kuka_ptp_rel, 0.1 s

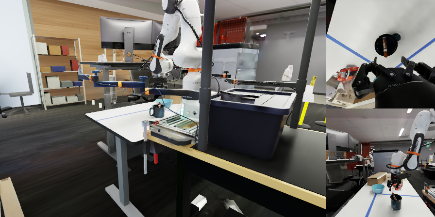R joints -10 10 -11 -152 -15 169 47, 419 -157 153, 8 -11 -99, 81 58 0, 88. Camera -572 866 430, 66 -71 -25, -73 -68 0

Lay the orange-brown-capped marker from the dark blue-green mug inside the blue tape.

PTP_REL {A1 -0.69, A2 1.49, A3 0.39, A4 0.53, A5 0.38, A6 1.15, A7 -1.39}
GRIP(47.2)
